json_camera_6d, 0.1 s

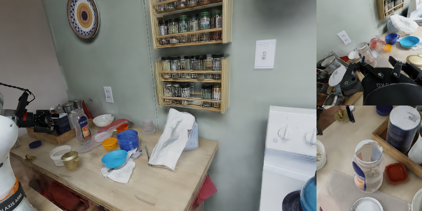R -503 82 929, 84 10 54, 39 57 -72, 87. Camera 516, -10 -94 -34
{"arm": {"position": [-0.503, 0.082, 0.929], "rotation": [0.378, -0.815, -0.438, 0.395, 0.570, -0.720], "gripper": 0.087}}

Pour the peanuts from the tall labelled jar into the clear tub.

{"arm": {"position": [-0.506, 0.101, 0.949], "rotation": [0.259, -0.915, -0.308, 0.571, 0.402, -0.716], "gripper": 0.087}}
